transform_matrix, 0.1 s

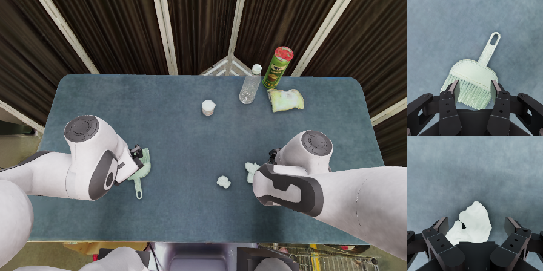R 346 -253 53, -1 0 -100, -98 -19 1, 82. L 327 256 104, 0 0 -100, -70 71 0, 46. Camera 160 -1 851, 37 1 -93, 7 -100 1
right matrix: 0.188 -0.982 -0.012 0.346 -0.982 -0.188 -0.002 -0.253 0.000 0.012 -1.000 0.053; gripper: 0.082
left matrix: -0.714 -0.701 -0.003 0.327 -0.701 0.714 -0.004 0.256 0.005 -0.001 -1.000 0.104; gripper: 0.046

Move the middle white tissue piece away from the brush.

right matrix: 0.202 -0.979 -0.001 0.351 -0.979 -0.202 -0.001 -0.254 0.001 0.001 -1.000 0.026
left matrix: -0.717 -0.697 -0.003 0.328 -0.697 0.717 -0.004 0.255 0.005 -0.001 -1.000 0.105
